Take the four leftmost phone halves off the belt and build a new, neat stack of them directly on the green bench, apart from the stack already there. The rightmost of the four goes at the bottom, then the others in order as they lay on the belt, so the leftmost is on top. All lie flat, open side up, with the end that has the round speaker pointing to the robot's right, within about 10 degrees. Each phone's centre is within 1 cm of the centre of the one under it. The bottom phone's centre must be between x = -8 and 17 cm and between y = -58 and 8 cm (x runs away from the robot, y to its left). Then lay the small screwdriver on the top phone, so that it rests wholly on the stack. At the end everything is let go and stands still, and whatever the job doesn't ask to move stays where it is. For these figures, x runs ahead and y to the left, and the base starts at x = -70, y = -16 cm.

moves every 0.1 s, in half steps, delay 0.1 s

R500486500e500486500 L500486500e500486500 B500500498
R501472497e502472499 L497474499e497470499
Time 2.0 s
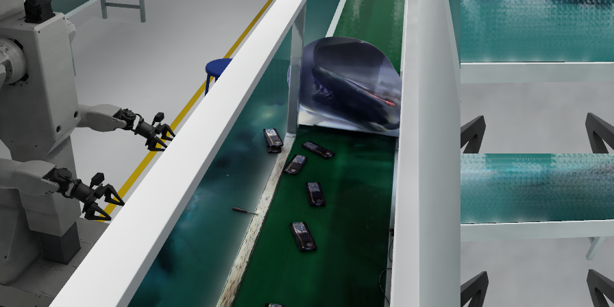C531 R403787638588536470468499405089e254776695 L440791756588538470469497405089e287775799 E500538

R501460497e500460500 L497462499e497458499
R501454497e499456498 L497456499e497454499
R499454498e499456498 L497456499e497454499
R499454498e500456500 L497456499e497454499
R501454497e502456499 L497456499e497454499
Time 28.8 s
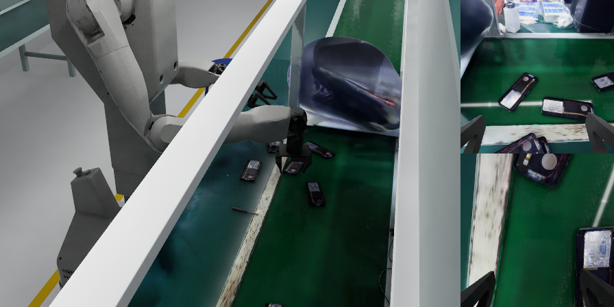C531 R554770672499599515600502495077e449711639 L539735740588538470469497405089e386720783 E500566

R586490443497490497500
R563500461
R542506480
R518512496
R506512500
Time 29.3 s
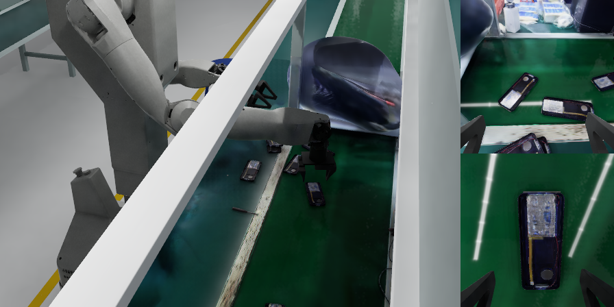C531 R570771661500599514600500501077e463701640 L539735740588538470469497405089e386720783 E500566

R504504499
hold
R503494501
R503494501
R503494501
R503496501
R502496499
R503494501
R500494500
R500494500
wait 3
R502506499
R503514501
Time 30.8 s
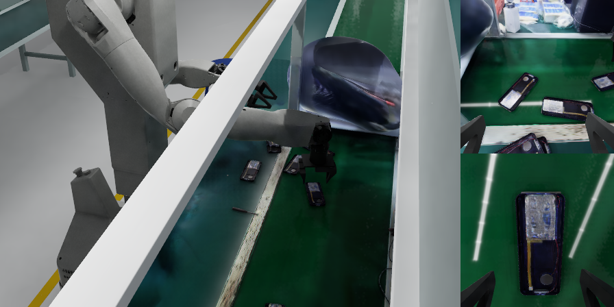C531 R570773661500599514600500501077e464701642 L539735740588538470469497405089e386720783 E500566

R503532503
R504546507
R502546508
R500536506
R501520504
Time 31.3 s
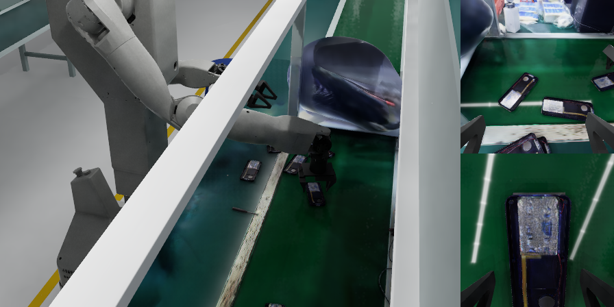C531 R571782661500599514600500501077e467700646 L539735740588538470469497405089e386720783 E500566

R503510501
R503502501500500500469
R503498501500498500469
R502496499500498500483
R502496499500500500492
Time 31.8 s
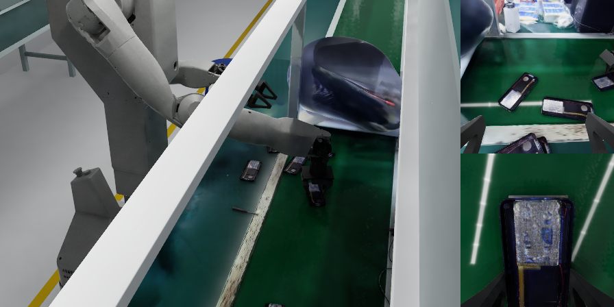C531 R571785662499599514600500501055e468700647 L539735740588538470469497405089e386720783 E500566

R497470503500500500492
R493444504500500500492
R455428531501506497490
R416434544499514498490
R370456567501522502490e381568444
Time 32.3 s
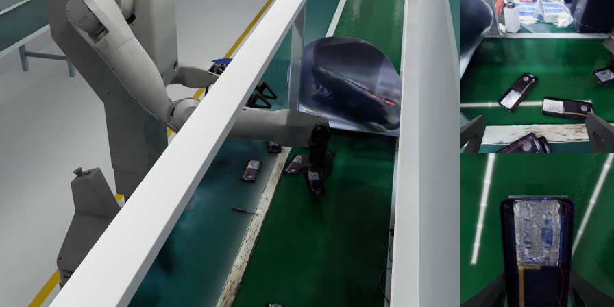C531 R569773666502599514600498499055e462703643 L539735740588538470469497405089e386720783 E500566

R344474582501528504490e369570454
R336488591501530504490e367566467
R340492592501532502490e374558480
R364504580501524502490e393544495
R390516563501514502490e415534504
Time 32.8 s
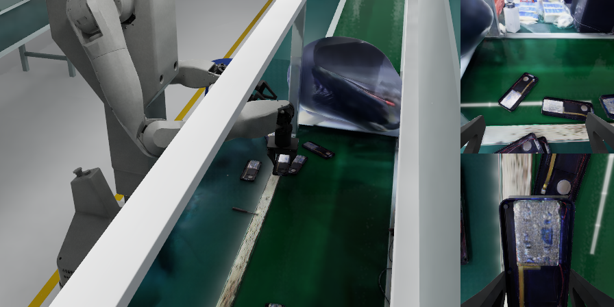C531 R540768684504599514597499477055e439716636 L539735740588538470469497405089e386720783 E500566

R430520537
R457518522
R481508506
R487506504
R492504502e485504513
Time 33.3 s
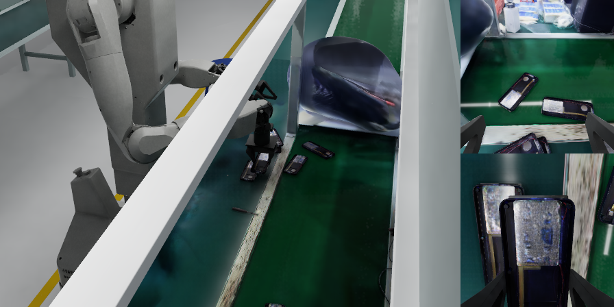C531 R526772693503599514596501473055e427721637 L539735740588538470469497405089e386720783 E500566

R496500499e489504512
R494500502
R495498504
R497496503
R499496503
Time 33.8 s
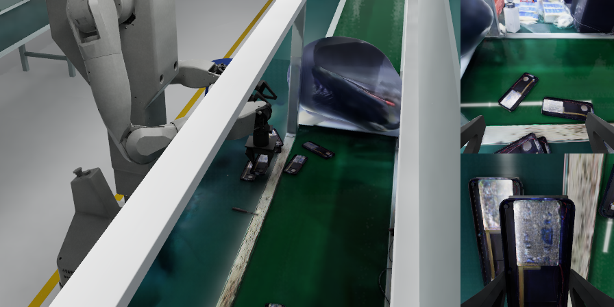C531 R525773691504599513596500472055e425722638 L539735740588538470469497405089e386720783 E500566

R501496502
R501496502
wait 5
R500496500
R490504508
R480512515
R469520523
R462524527
R468522523e460514534
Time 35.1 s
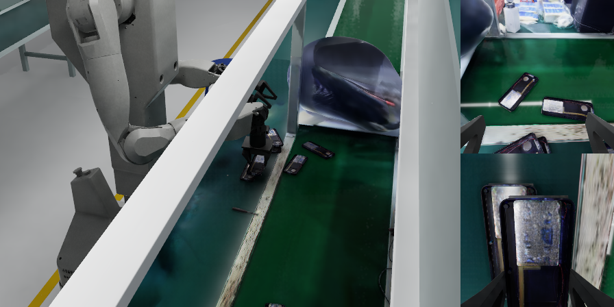C531 R520777695503599514596501473055e422723641 L539735740588538470469497405089e386720783 E500566

R475518519e462514540
R479514519
R484508516
R497500505
R504496499e495500510
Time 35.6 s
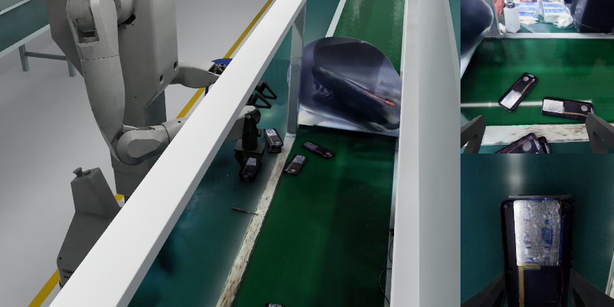C531 R515781699502599513596501473055e416726646 L539735740588538470469497405089e386720783 E500566

R504494499e495500510
R503496501
R497498503
R496498501
hold
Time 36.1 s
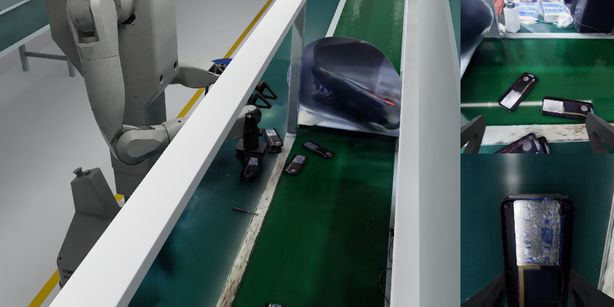C531 R517781698504599513596500473055e416726647 L539735740588538470469497405089e386720783 E500566

hold
R502496499
R500496500
R500496500
R500496500
R500496500
R500496500500502500523 L518510492516508503500
R500494500500502500523 L537520486534516508500
R500494500500500500516 L556522484547528510500
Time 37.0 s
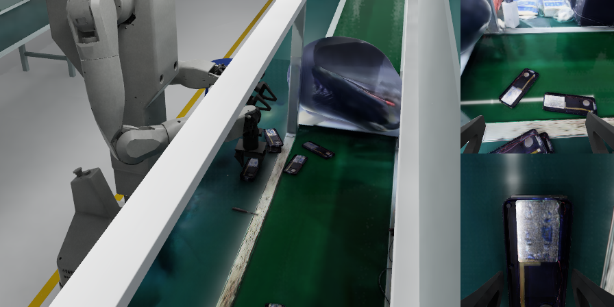C531 R517781699504599513596500472075e416726647 L540740738584546470464506407089e391720787 E500566

R500494500e492502520 L563512488553532508500
R501476497e492500515 L560518489557538513488e656500613
R499458503 L557524488562544516488e678486623
R497440465502488499500 L562524490564552517494e705466634
R503430417499478498500 L566526491569558520500e733444637
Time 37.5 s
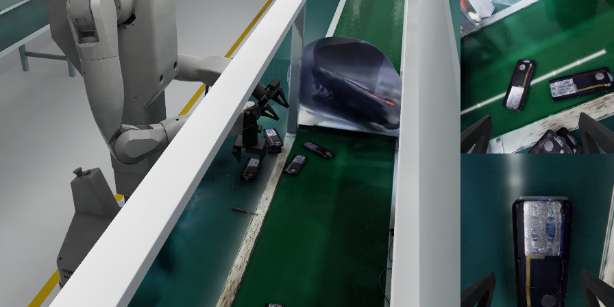C531 R515775699502599515597502475076e415726647 L548744734573561469443528423076e414723803 E500566

R507448378497458497500 L569530492573566525500e761420637
R509468371496442495500 L574534495576572528500e785396627
R502484390497436499460e523448381 L579536498579580529500e800374609
R500488403496436499460e526442385 L582542501581586535500e809360585
R505488404495432497474 L579550498582594539500e809352553
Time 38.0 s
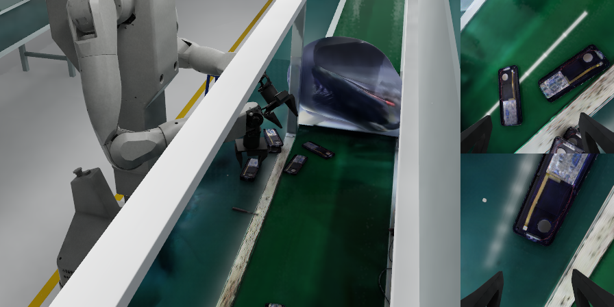C531 R514767677496599516598501521051e417719625 L553749725556575465420537453076e443717816 E500566

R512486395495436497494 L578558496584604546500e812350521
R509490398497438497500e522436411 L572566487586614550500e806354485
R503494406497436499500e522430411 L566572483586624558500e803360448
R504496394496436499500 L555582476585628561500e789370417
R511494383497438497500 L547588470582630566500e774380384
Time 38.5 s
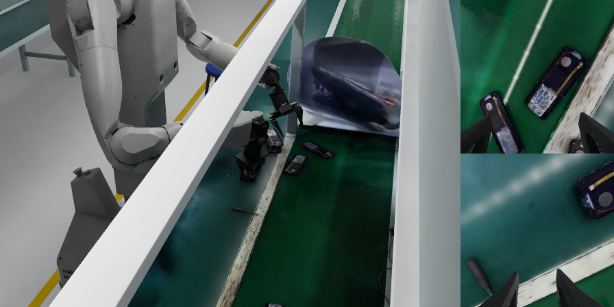C531 R513767658488599511566500575034e422706604 L555755714536585462407533485076e465710817 E500566

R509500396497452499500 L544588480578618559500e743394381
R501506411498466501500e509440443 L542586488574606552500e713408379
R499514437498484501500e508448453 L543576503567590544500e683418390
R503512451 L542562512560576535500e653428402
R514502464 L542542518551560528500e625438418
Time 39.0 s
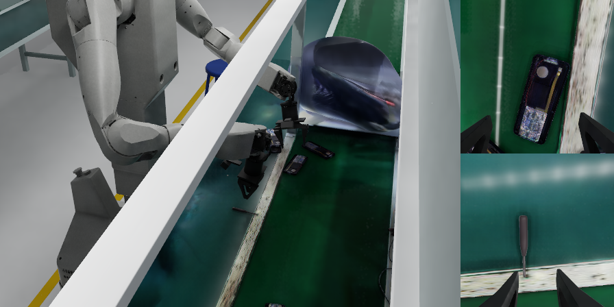C531 R512771638485599506537500593034e423695592 L555766707510594469404517521076e484705809 E500566

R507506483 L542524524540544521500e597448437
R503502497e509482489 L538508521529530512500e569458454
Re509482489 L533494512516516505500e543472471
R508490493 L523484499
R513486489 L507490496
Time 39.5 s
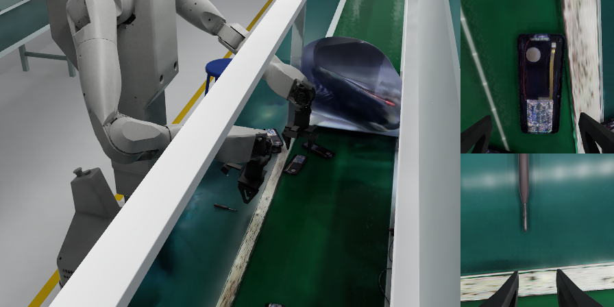C531 R512773637485599506537500593034e424694591 L561770710495599488410501544076e498698800 E500566

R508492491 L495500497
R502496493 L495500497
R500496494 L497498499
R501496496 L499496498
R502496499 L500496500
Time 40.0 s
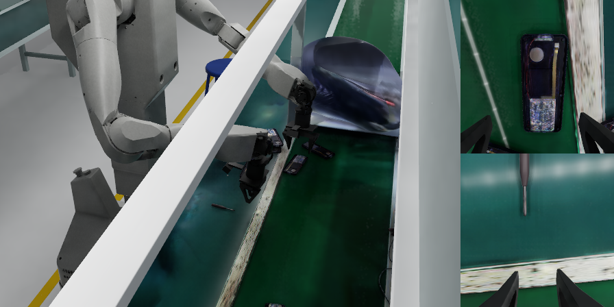C531 R513772635486599506538500592034e424693590 L561770709495599487410501544076e498698800 E500566

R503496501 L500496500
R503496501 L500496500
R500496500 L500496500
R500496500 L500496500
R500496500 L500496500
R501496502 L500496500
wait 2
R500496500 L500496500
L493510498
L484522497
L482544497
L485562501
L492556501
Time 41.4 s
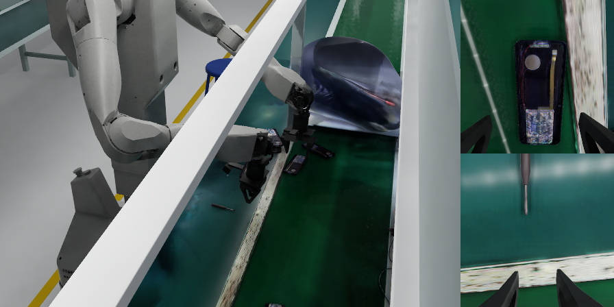C531 R513772635486599505538500592034e424693590 L559776709495599487410501544076e496700799 E500566

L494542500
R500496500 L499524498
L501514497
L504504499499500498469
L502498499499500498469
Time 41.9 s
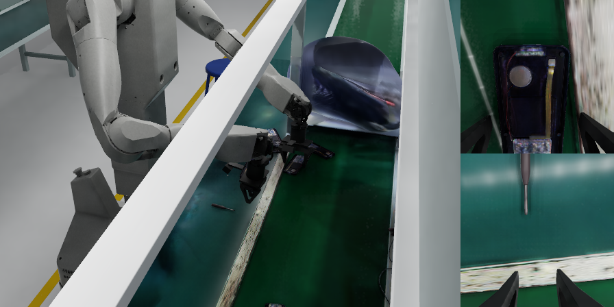C531 R513772635486599505538500592034e424693590 L558785709494599487410500544070e494703796 E500566

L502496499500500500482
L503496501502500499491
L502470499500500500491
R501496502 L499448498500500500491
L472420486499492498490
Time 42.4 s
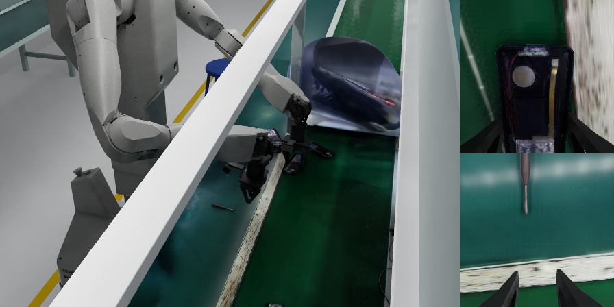C531 R513772635486599505538500592034e424693590 L557783708493599488411500545055e494703797 E500566

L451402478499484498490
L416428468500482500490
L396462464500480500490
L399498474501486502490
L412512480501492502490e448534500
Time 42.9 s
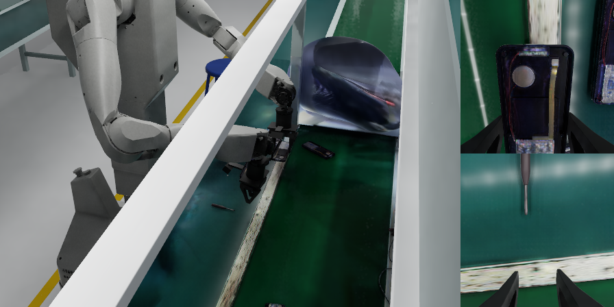C531 R513772635486599505538500592034e424693590 L541767701497599487405501531054e491702803 E500566

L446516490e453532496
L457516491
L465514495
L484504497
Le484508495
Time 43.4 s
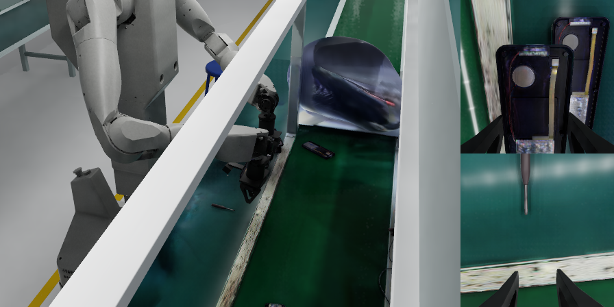C531 R513772635486599505538500592034e424693590 L528772699496599487404500528054e483709803 E500566

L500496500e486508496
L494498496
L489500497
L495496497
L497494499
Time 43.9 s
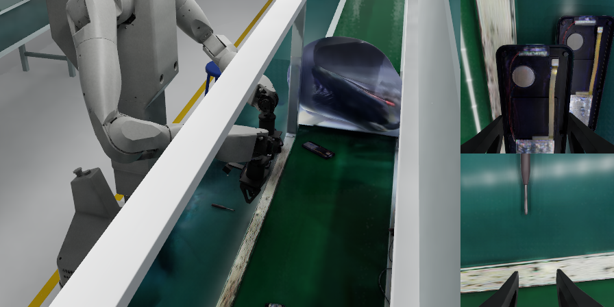C531 R513772635486599505538500592034e424693590 L529772699498599487404501528054e481710802 E500566

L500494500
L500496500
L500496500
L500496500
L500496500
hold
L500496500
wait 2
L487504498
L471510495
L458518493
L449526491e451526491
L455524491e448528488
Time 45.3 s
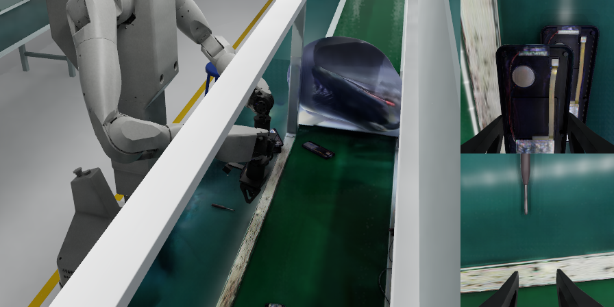C531 R513772635486599505538500592034e424693590 L524774698498599487404501527054e478711802 E500566

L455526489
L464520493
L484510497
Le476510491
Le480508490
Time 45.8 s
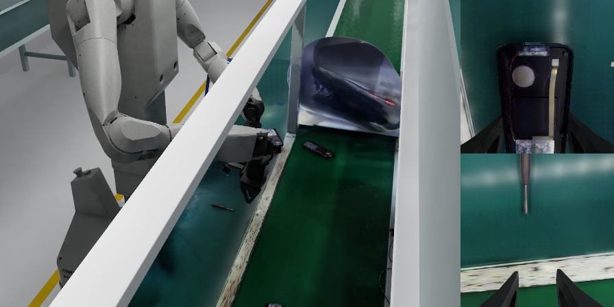C531 R513772635486599505538500592034e424693590 L517779697497599487404500528054e470716801 E500566

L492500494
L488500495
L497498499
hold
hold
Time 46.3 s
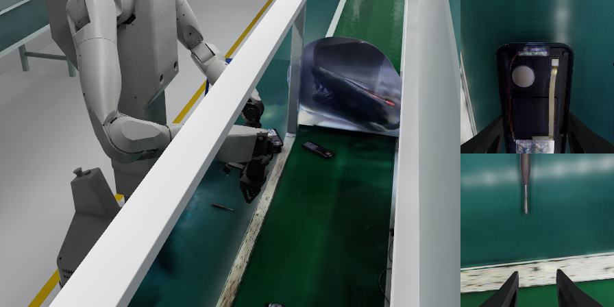C531 R513772635486599505538500592034e424693590 L516779697497599487404501528054e468717800 E500566

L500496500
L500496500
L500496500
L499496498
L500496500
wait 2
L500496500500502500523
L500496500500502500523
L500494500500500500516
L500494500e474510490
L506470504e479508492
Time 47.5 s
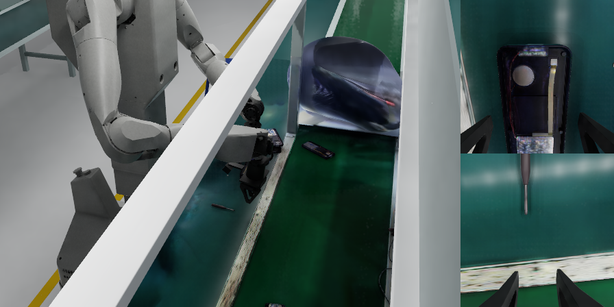C531 R513772635486599505538500592034e424693590 L517778697497599487404501528075e468717800 E500566

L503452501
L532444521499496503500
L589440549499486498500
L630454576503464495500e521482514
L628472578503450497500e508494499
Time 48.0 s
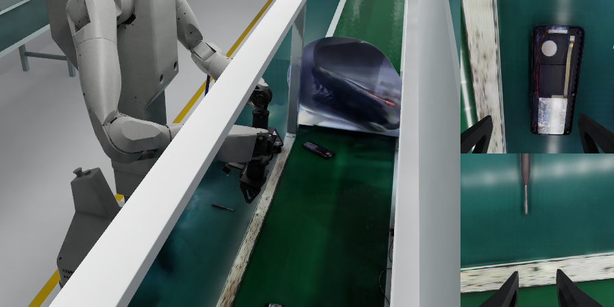C531 R513772635486599505538500592034e424693590 L527766702498599485402501521075e469717800 E500566

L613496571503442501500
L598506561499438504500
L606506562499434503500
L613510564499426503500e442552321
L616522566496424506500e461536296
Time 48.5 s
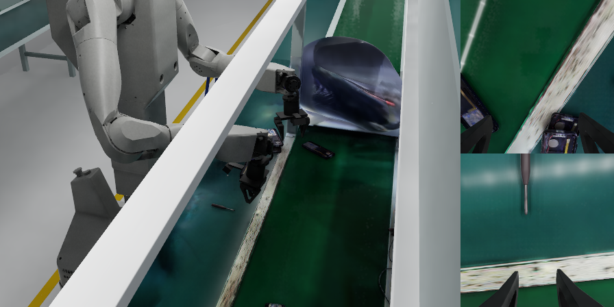C531 R513772635486599505538500592034e424693590 L557762720508599487403504475075e468719792 E500566

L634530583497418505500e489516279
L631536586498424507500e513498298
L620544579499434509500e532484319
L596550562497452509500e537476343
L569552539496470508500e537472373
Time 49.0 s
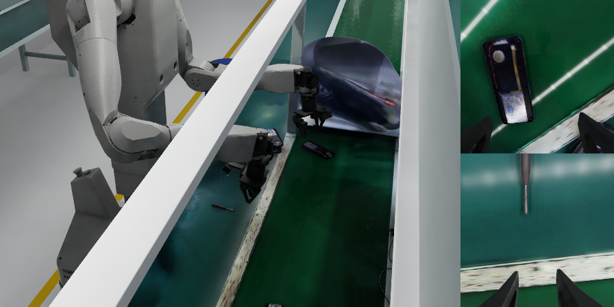C531 R513772635486599505538500592034e424693590 L577765733512599490418504443075e467723768 E500566

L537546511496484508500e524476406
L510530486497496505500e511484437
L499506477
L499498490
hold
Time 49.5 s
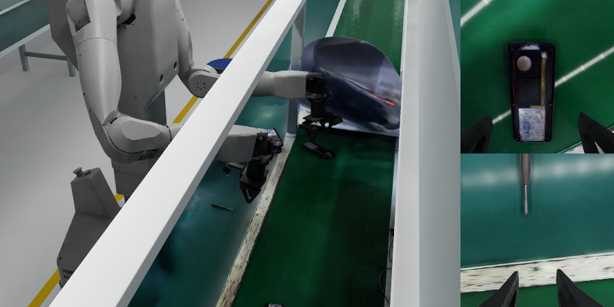C531 R513772635486599505538500592034e424693590 L584772735510599489424500435075e471720751 E500566

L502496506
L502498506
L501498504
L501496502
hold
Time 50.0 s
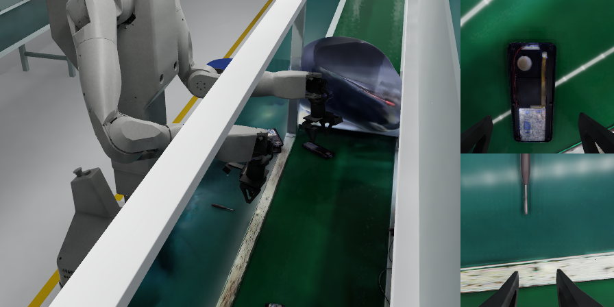C531 R513772635486599505538500592034e424693590 L584772735510599490424501435075e471720751 E500566

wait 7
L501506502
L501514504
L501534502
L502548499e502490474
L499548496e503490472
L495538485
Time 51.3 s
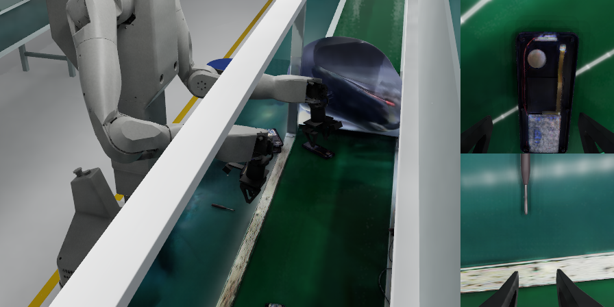C531 R513772635486599505538500592034e424693590 L585780739510599491424502435075e471719750 E500566

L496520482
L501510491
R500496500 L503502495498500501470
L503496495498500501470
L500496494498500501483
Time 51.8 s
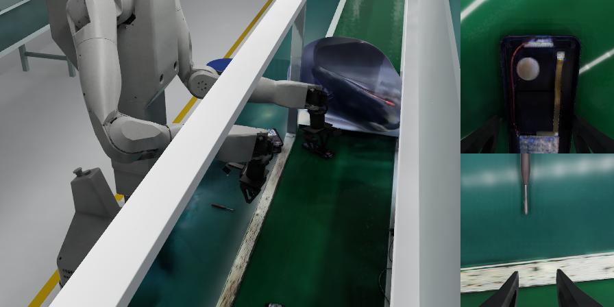C531 R513772635486599505538500592034e424693590 L584786738510599491424501435059e471719747 E500566

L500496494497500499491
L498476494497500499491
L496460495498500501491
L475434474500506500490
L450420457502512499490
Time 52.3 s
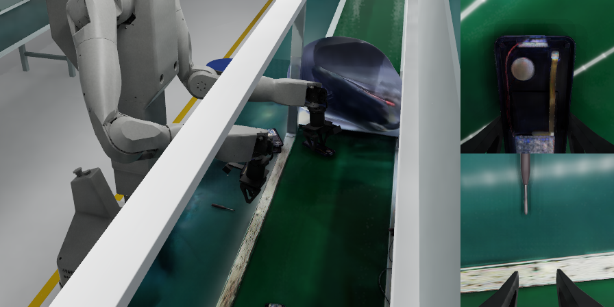C531 R513772635486599505538500592034e424693590 L583780735509599489423500436055e469719747 E500566

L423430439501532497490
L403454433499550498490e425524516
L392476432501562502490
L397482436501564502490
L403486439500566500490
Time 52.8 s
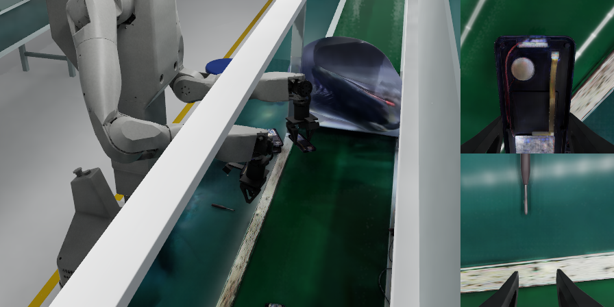C531 R513772635486599505538500592034e424693590 L562767718504599487404500471055e456725751 E500566

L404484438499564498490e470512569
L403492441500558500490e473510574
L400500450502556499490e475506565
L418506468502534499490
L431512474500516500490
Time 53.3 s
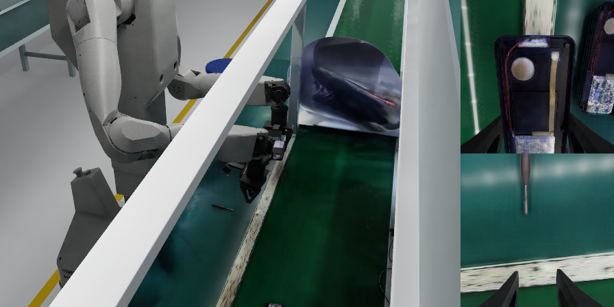C531 R513772635486599505538500592034e424693590 L538765701498599486403501523055e448728762 E500566

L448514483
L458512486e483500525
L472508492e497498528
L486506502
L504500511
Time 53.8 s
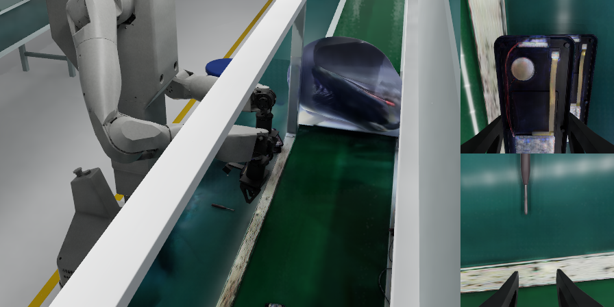C531 R513772635486599505538500592034e424693590 L526769697496599486404500529054e441729767 E500566

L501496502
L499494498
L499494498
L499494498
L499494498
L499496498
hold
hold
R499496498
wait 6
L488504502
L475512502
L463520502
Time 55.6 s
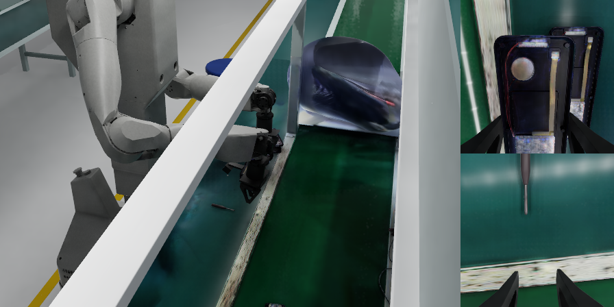C531 R513772635486599505538500592034e424693590 L526770698498599486404502528054e441729768 E500566

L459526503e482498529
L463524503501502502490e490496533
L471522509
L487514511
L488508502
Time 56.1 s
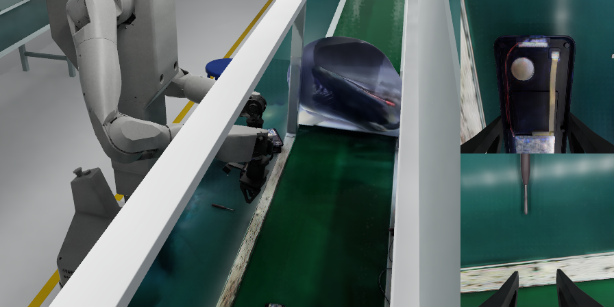C531 R513772635486599505538500592034e424693590 L517776698496599486404501529054e436730773 E500566

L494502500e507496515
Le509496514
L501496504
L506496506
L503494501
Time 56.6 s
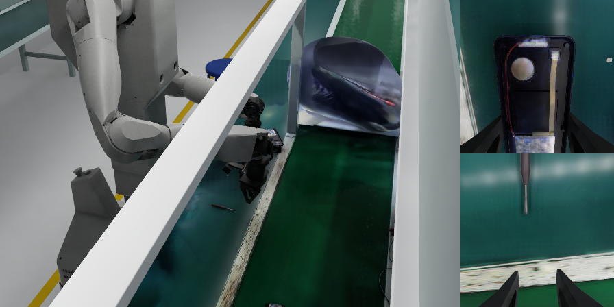C531 R513772635486599505538500592034e424693590 L516777698496599486404500529054e436729775 E500566

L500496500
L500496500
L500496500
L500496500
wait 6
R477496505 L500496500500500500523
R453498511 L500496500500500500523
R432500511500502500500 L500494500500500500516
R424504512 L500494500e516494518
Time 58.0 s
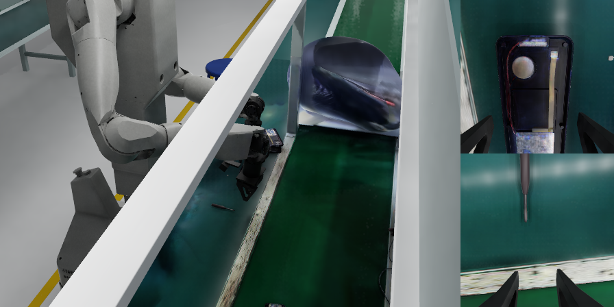C531 R509771636488599506539500592034e421692588 L516777698496599486404501529074e436729776 E500566

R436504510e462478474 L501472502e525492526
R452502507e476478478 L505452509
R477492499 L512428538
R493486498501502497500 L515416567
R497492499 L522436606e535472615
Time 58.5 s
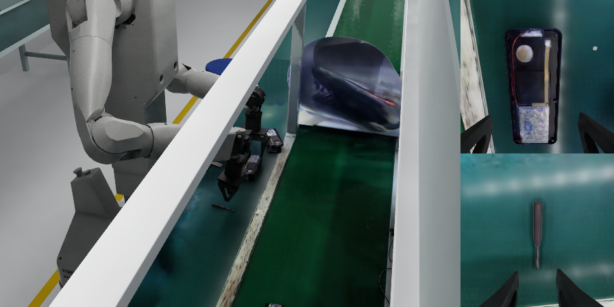C531 R496773639486599506539500592034e413690584 L517766702496599486404501529075e440728782 E500566

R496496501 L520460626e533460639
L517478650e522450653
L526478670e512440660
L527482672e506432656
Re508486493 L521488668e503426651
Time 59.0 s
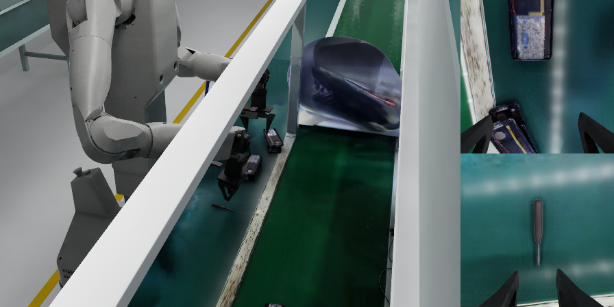C531 R496772638487599506540500592034e412689584 L523758727497599485404501529075e445721806 E500566

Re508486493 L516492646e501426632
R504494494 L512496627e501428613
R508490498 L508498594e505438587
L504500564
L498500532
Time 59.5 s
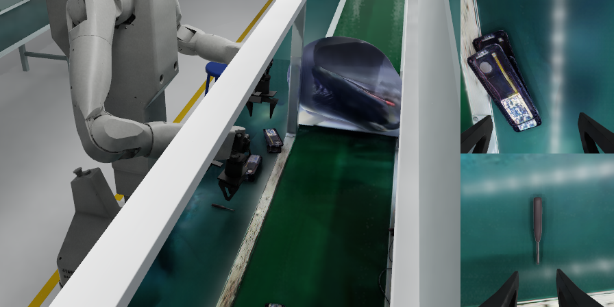C531 R497772638487599506540499592034e413688583 L527757755498599487404502529075e445708830 E500566

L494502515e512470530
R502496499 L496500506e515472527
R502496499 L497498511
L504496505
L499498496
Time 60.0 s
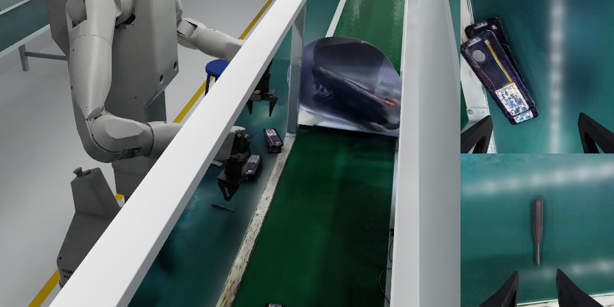C531 R496772638487599506540500592034e413688583 L527757758497599486404501530075e447704836 E500566

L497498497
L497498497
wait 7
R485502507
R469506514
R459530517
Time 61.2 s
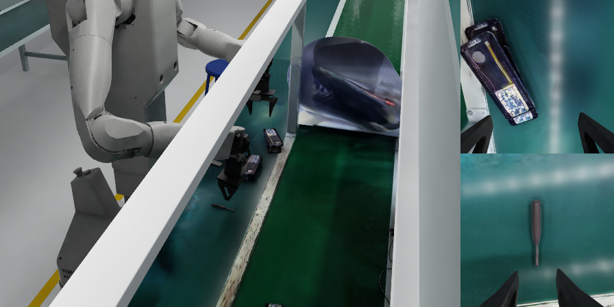C531 R495772639488599506540499592034e412688583 L527757757497599486404501529075e447704836 E500566

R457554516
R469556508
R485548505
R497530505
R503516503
